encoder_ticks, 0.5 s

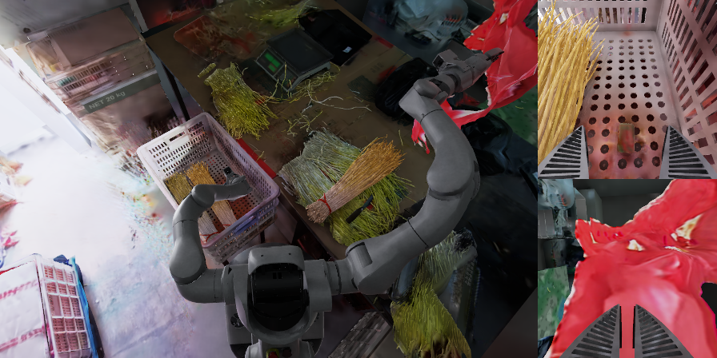R joints 102 -45 -163 -79 65 -62 -22, 635 -766 544, 50 -87 -4, -2 -5 100, 15. L joints -23 14 136 -63 -161 -25 43, 636 218 -255, 49 30 -82, 53 -85 1, 101. Camera -95 23 1179, 46 -2 -89, -6 -100 -1
3210,1539,192,1145,2783,1339,1802,15,1789,2204,3595,1327,218,1766,2532,101

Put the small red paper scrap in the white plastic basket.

3210,1539,192,1145,2783,1339,1802,13,1654,2281,3679,1180,314,1792,2517,102
